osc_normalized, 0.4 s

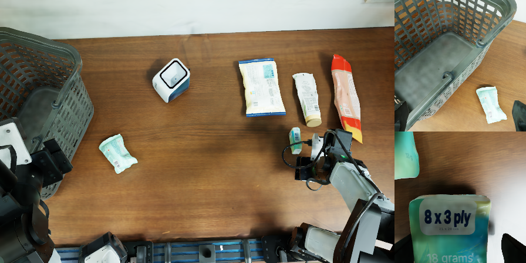R 218 -329 21, 22 -9 -97, -16 -99 5, 71. L 199 339 375, 73 29 -62, 37 -93 0, 89. Camera 15 30 919, 36 -2 -93, -5 -100 0

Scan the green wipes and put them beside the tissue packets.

[-0.007, -0.005, 0.163, 0.005, 0.007, 0.000, -0.47, 0.000, 0.000, 0.000, 0.000, 0.000, 0.000, -0.86]
